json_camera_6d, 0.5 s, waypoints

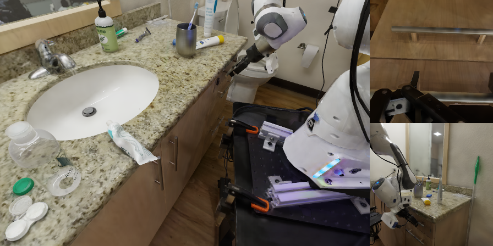R 242 -257 915, -51 36 78, -50 61 -61, 88. Camera 355, 4 -70 -71
{"arm": {"position": [0.242, -0.257, 0.915], "rotation": [0.700, 0.702, 0.129, -0.500, 0.612, -0.613], "gripper": 0.088}}

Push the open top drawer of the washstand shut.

{"arm": {"position": [0.240, -0.263, 0.916], "rotation": [0.688, 0.709, 0.156, -0.491, 0.613, -0.619], "gripper": 0.088}}
